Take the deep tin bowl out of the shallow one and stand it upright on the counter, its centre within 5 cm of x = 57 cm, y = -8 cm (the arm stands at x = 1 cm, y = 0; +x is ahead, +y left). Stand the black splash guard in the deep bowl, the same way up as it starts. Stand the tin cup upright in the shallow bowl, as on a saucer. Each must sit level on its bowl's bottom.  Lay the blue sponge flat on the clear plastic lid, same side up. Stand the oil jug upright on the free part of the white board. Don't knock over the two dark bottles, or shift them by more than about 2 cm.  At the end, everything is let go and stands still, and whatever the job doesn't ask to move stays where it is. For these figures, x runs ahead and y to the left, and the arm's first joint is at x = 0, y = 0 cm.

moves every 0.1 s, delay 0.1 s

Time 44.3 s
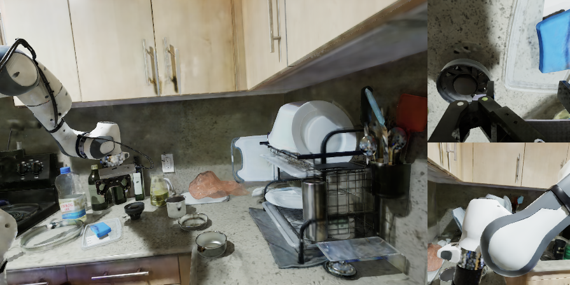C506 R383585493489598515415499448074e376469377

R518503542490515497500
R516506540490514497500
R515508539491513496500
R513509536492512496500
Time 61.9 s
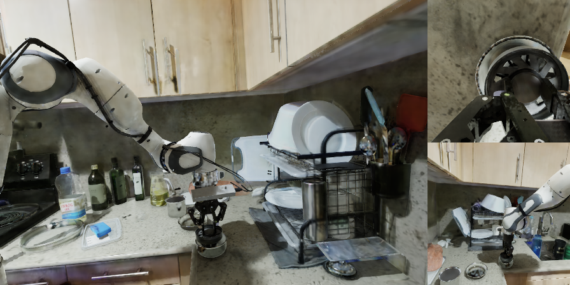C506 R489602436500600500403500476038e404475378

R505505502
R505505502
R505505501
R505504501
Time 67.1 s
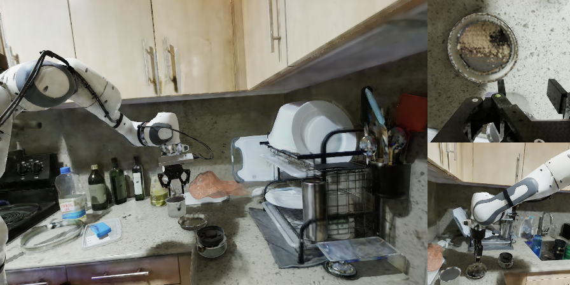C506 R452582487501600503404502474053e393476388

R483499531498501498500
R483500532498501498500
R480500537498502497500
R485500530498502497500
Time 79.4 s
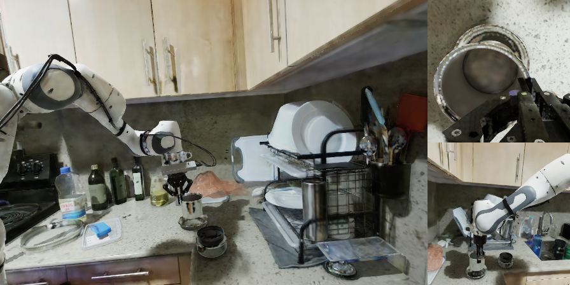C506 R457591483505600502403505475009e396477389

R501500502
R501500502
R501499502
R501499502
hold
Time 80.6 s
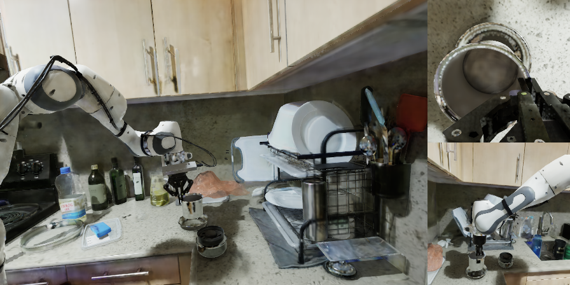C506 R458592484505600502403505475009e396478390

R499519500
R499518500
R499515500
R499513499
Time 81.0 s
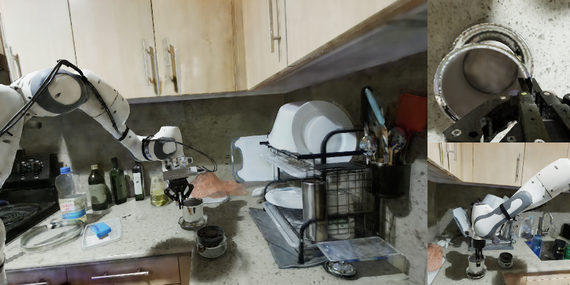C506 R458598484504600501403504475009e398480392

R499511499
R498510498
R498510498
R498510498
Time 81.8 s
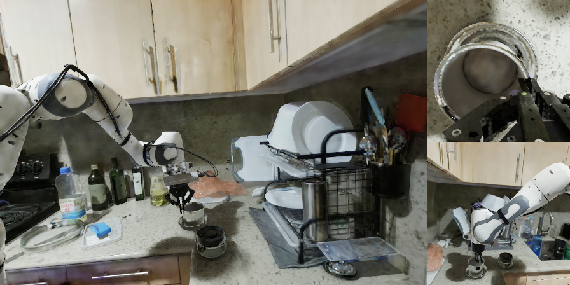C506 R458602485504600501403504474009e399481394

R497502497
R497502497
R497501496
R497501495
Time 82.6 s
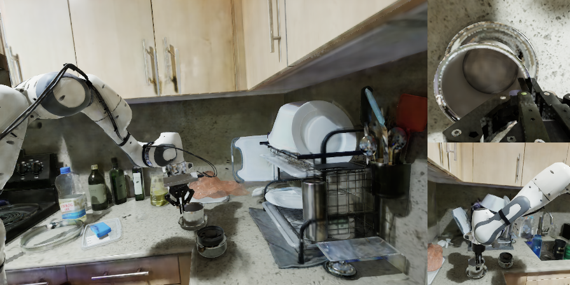C506 R458602485505600502404505474009e399481394

R498501498
hold
hold
hold
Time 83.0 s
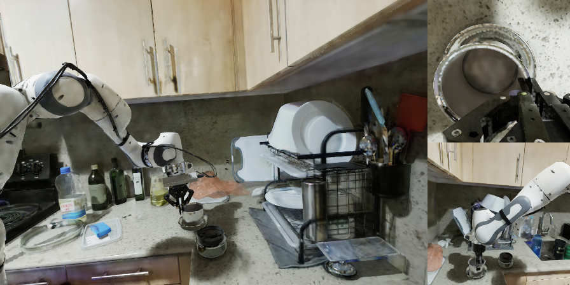C506 R457602484505600502404505474009e398481393

hold
R500500501499500500540
R500500501499501500540
R500499501499501500540
R501497502500500500540
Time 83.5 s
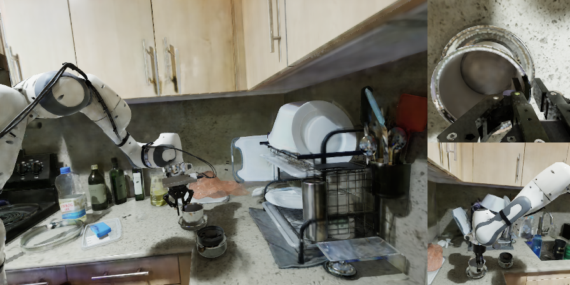C506 R457603483505600501403505475025e398481393

R502482503500500500540
R502468503500500500540
R496450516503498501538
R489437528506497503529
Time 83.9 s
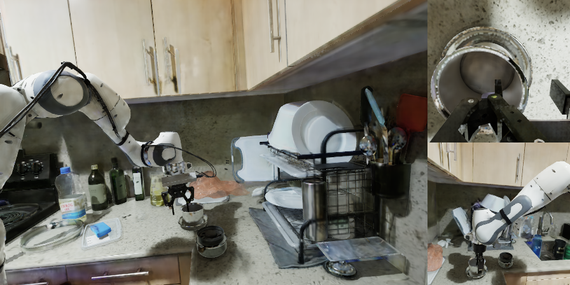C506 R457599483505600501403505475069e397479392

R480435543509495504519
R474440552511493506509
R474452552511492507500
R477462549510492507500
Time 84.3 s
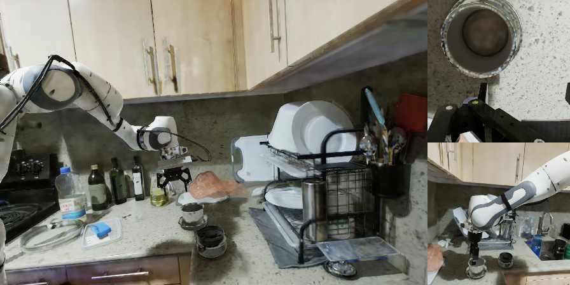C506 R449582496501599510404504472088e394477389

R480469546509492507500
R488478535507494505500
R489480537507494505500
R487480541508493506500
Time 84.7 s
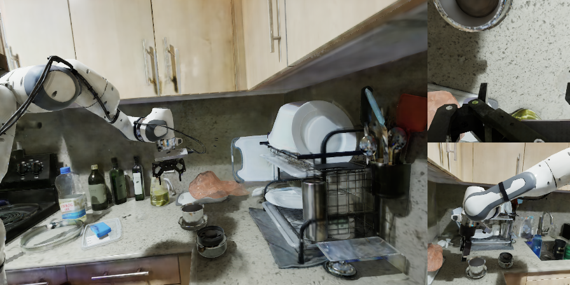C506 R443575505497598517405503468088e394477390

R484478547510492507500
R488482539508493506500
R488482540508493505500
R487481542509493505500
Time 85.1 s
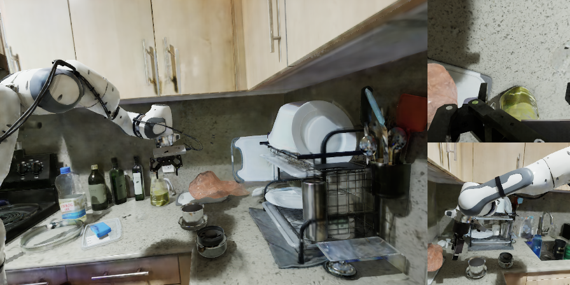C506 R438570513493597523407501464088e394478392

R483479547510492506500
R488483539508494505500
R488483541508494505500
R487483544509493505500
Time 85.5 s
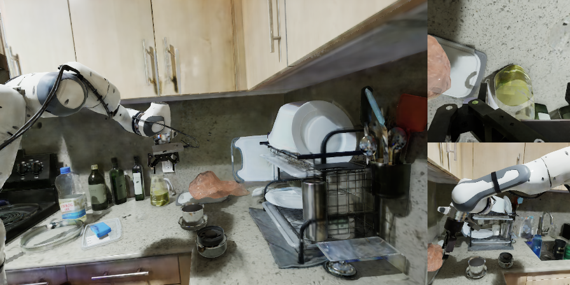C506 R432566523488595530408500461088e395480395

R483482550510492506500
R487485542508493505500
R486487544508494505500
R486489543508494504500
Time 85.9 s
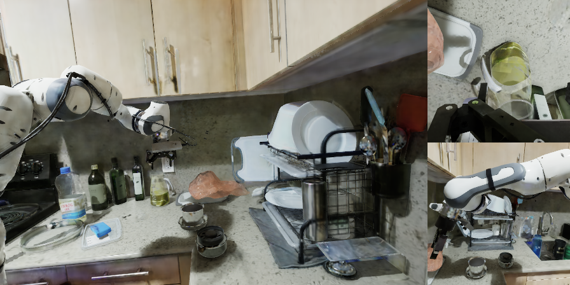C506 R427562532483592535410500457088e396483398

R485490544508494504500
R487491541507494504500
R492492533506495503500
R495496529506496503500
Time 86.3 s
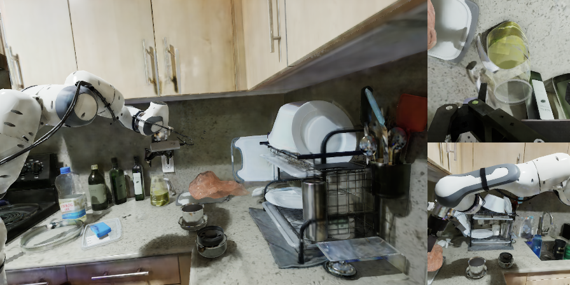C506 R422561540480590538411499455088e397486402

R496498526505496503500
R496499524505496502500
R496499523505496502500
R496499522505496502500
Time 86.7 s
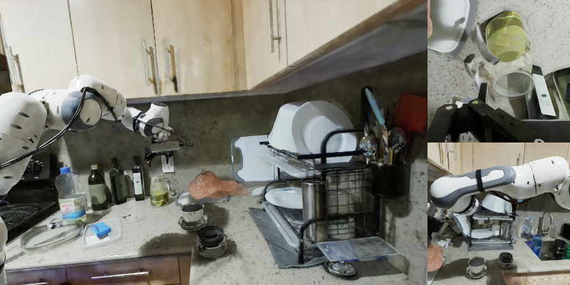C506 R420562544478589539411499454088e397489405

R497499522505496502500
R498499522505497501500
R498499522505497501500
R499497520505497501500
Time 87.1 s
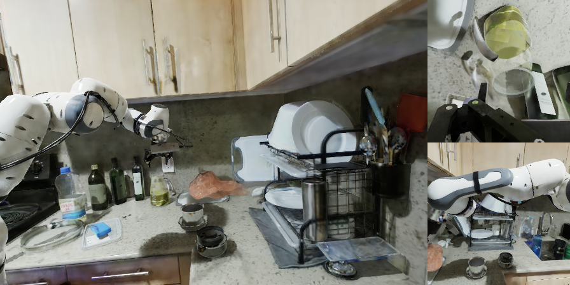C506 R418563547477589540412498453088e398491407

R500496518505497501500
R502495515505498501500
R503495514505498501500
R503495513505498501500
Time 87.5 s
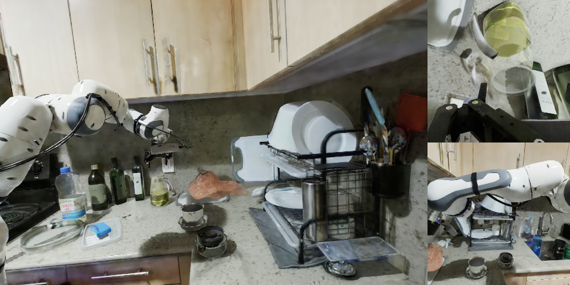C506 R418563548476589540412498452088e398492408

R503495513504498501500
R503496511503498500500
R502498508
R501499505
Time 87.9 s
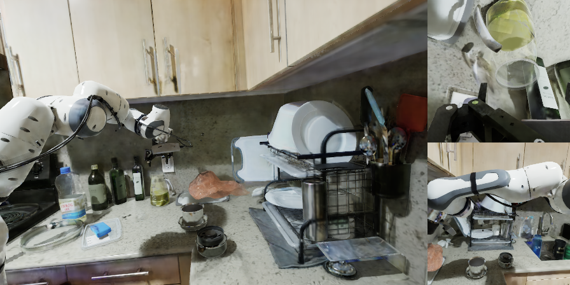C506 R419562551475587543413499451088e398493409

hold
hold
R499500498
R500500497
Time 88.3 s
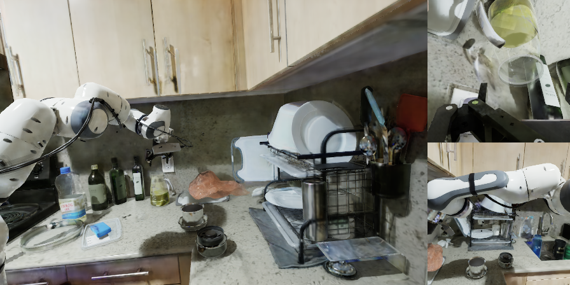C506 R418562552475587543413500450088e398494409

R501500496
R501500496
R500500496
R499500497
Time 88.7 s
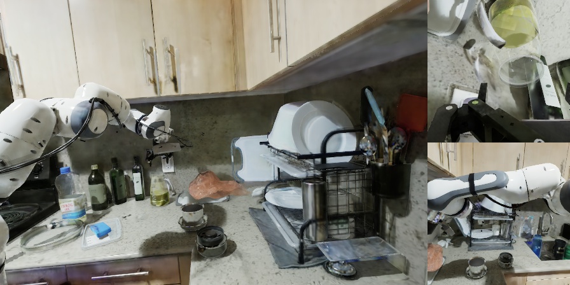C506 R419562552475587543413500451088e398494410

R499500497
R499499497
R499499497
R499499497
R499499498
R500499498
R500500498
hold
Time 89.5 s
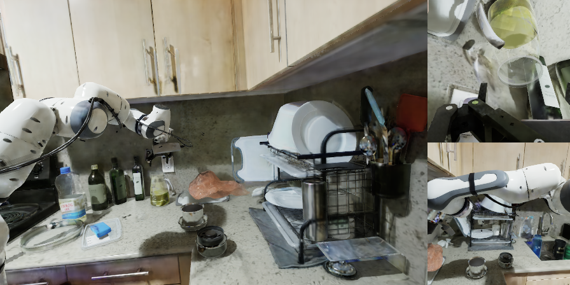C506 R419562551475587543413499450088e398494409

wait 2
R497511501
R494521503
R491531510
R491535517
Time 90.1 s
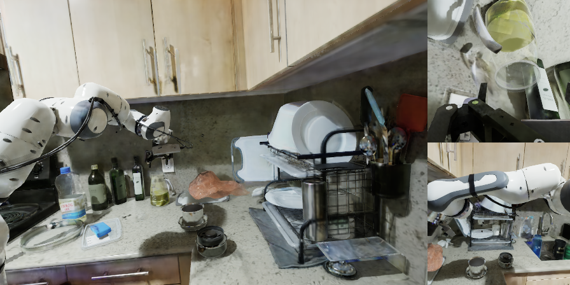C506 R417565550475588541413498450088e398494410

R492535522
R497526520503501500500
R499521519503501499500
R501516519503501499500
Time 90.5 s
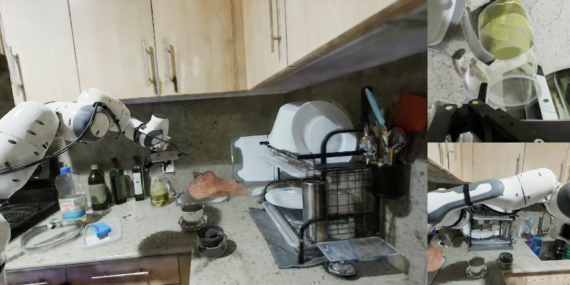C506 R414574552474588540414498450088e398497412

R501514519503501499500
R501514520503501499500
R502512520503501499500
R502512519503501499500
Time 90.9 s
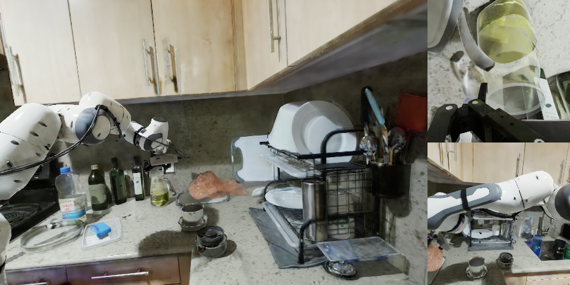C506 R413578554474588541413498450088e398499414

R502511519503501499500
R501512519
R501512519
R501510518
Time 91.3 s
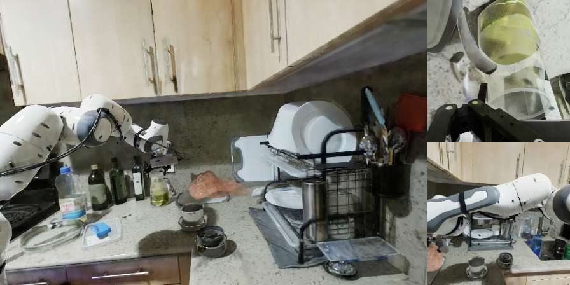C506 R413580555474587541413498450088e398501415

R501508516
R502506515
R502504514
R503504514
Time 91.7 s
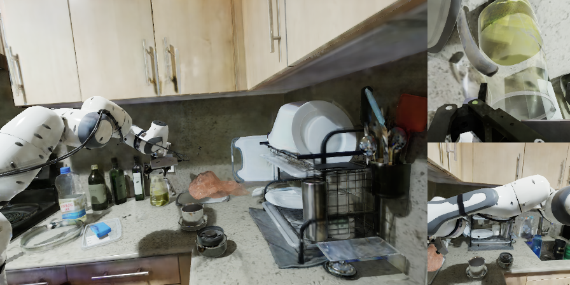C506 R412581556474587541413498450088e398502416

R503504513
R503504512
R503503509
R503501505
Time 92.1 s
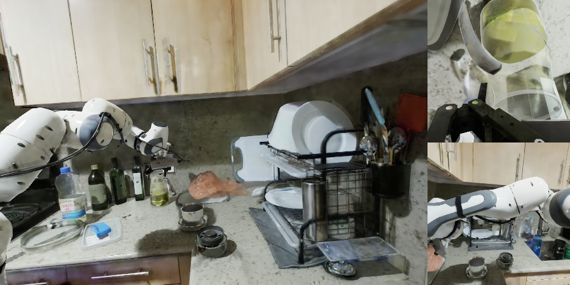C506 R412582559475587543413499450088e398504417

R502499502
R501498500
R500498499
R499499498
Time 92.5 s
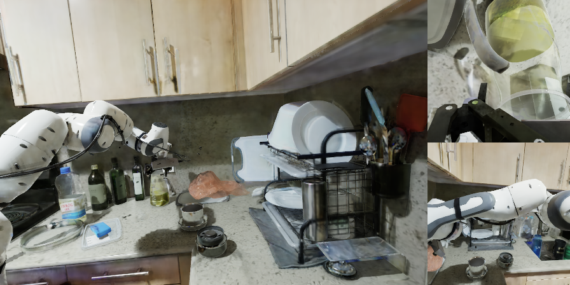C506 R413582560476587543413500451088e398505418

R499500498
R498500498
R498500498
R498500498
R499500498
R499500497
R499500497
R500500497
R500500497
R500500497
R500500497
R500500497
R500499498
R500499498
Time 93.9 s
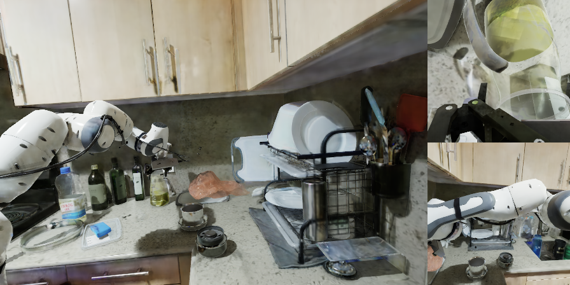C506 R413582560475587543413500451088e398505418

R500498498
R500499498
R500499498
hold
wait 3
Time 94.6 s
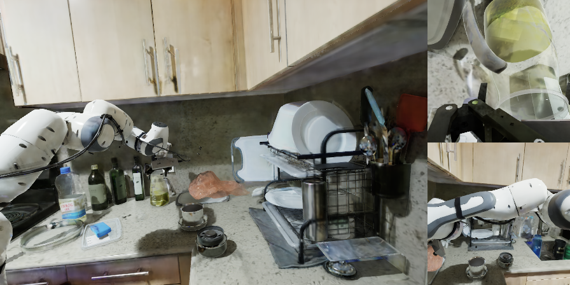C506 R413582559475587543413500451088e398504417

hold
R500500501500500500460
R500500501500500500460
R500500501500500500460
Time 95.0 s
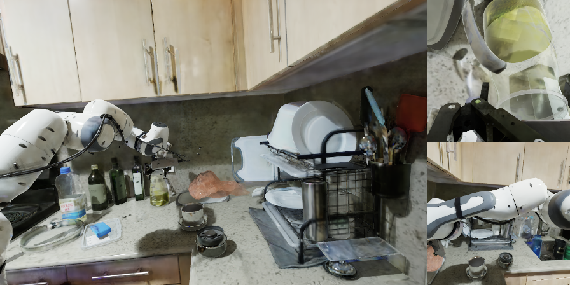C506 R413582559475587543413500451074e398504417

R500500501500500500460
R500500501500500500460
R500500501500500500460
hold
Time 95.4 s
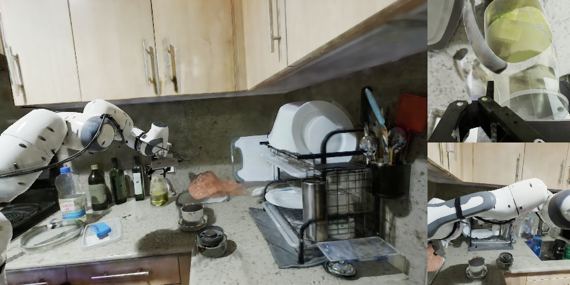C506 R413582559475587543413500451074e398504417

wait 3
R500493501
R500486501
R501477500
R501467500
R502468502
R503469504
R504474506
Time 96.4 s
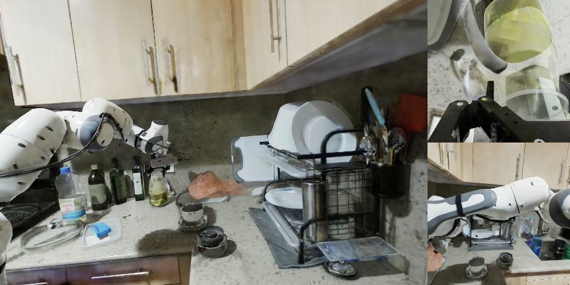C506 R412579558475588541414498450074e398503417

R504478506
R504480506
R504480506
R503481506
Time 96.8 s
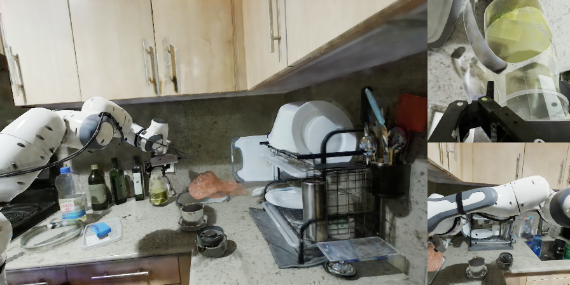C506 R412578558475588541413499450074e398503416

R502486504
R501493502
hold
R500503500
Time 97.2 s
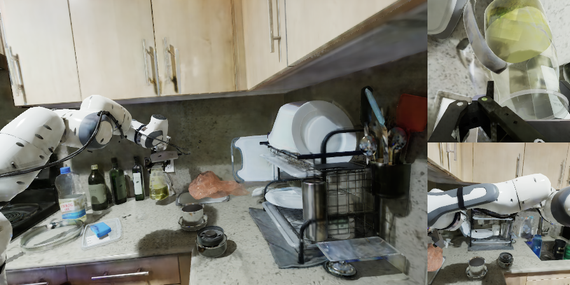C506 R413573559475587543413500451074e398502416

R500504500
R499503500
R499503501
R498503501
R498503501
R498502501
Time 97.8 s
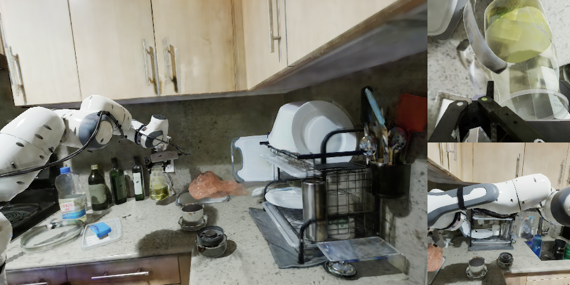C506 R413573559475587543413499451074e398502416

R499502501
hold
hold
hold
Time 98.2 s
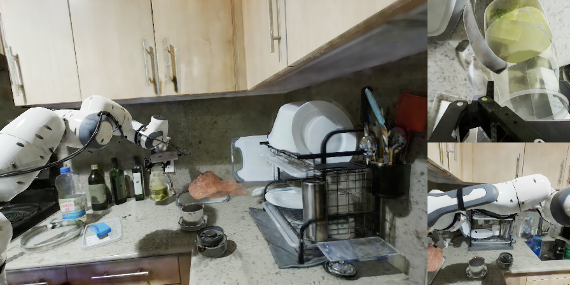C506 R413574559475587542413499451074e398502416

hold
R508491499501506500490
R516483497501512500490
R525481494500518500490
R530481489500522500490
R531486487500525500490
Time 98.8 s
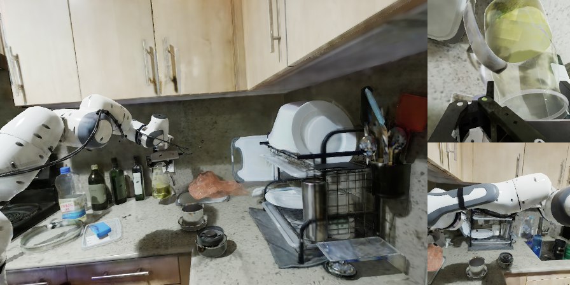C506 R418571560480587546408499461074e397501416

R531491486500526500490
R530496487499526500490
R529500488499526499490
R529503489499526499490
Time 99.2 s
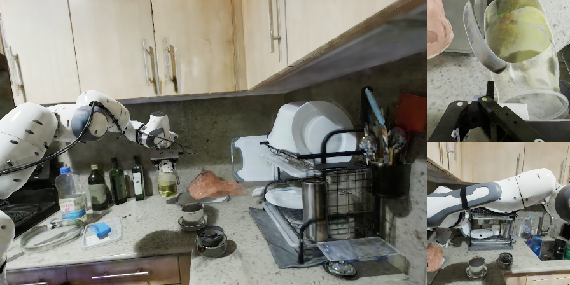C506 R428569558492586550401498486074e395498414

R530504491499526498490
R531507492499525498490
R531509494499524498490
R524508496499518498490
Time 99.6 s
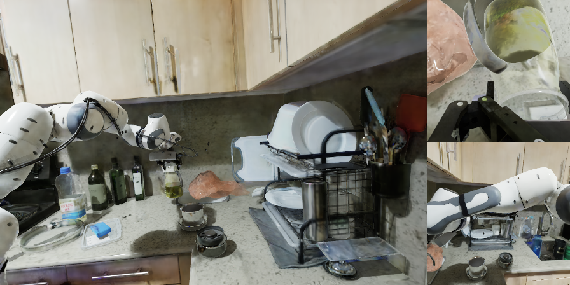C506 R438571556506587549401498516074e393498415

R520511499500514498490
R516514501500511498490
R515515502500510498490
R514514502500509497490
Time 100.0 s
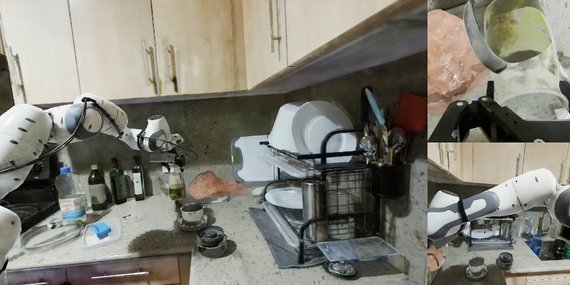C506 R442574555511587548404497528074e392499416

R513511503500507497490
R510509503500504497490
R507509503500502497490
R506509504
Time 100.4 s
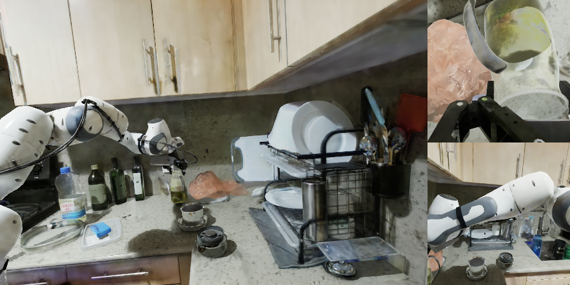C506 R444578555515587546406497534074e391501417

R506510504
R505507503
R505505503
R505503502
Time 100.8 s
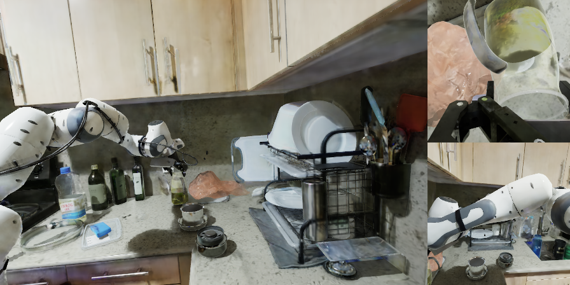C506 R445580556515587547406498535074e391501418

R505503502
R505503502
R505503502
R504503502
R503503502
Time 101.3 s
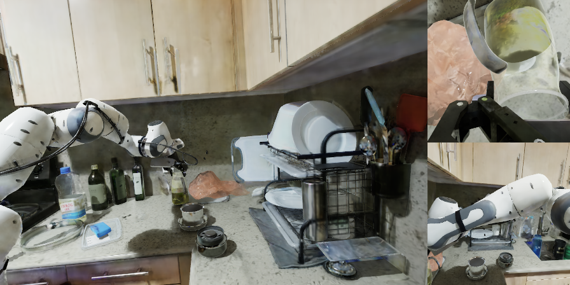C506 R445580556516587547406499535074e391502418

R503503501
R502502501
R501502500
R501502500
